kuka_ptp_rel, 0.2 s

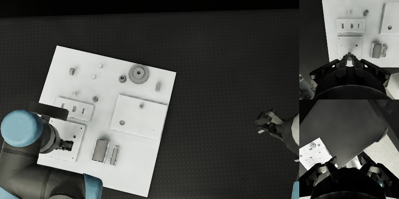R joints -204 -116 116 -89 -89 18, 331 -244 318, 0 2 -100, -67 -74 -1, 85. L joints -195 -91 138 -137 -90 1, 382 289 72, 0 0 -100, -28 -96 -1, 15. Camera 246 34 1099, 24 -1 -97, -5 -100 0

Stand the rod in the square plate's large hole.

L: PTP_REL {A1 0.06, A2 0.20, A3 0.17, A4 -0.39, A5 0.00, A6 0.06}
L: GRIP(0.1)
